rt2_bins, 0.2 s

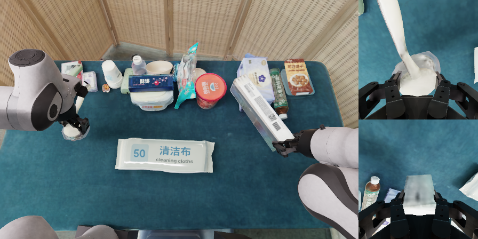R 389 -291 190, 30 22 -93, -56 83 1, 40. L 368 392 127, -17 6 -98, -20 -98 -3, 51. Camera 166 16 849, 36 3 -93, 12 -99 1

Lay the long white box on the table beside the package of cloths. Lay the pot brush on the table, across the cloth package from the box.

0 113 119 121 127 129 157 254 107 126 125 129 128 126 221
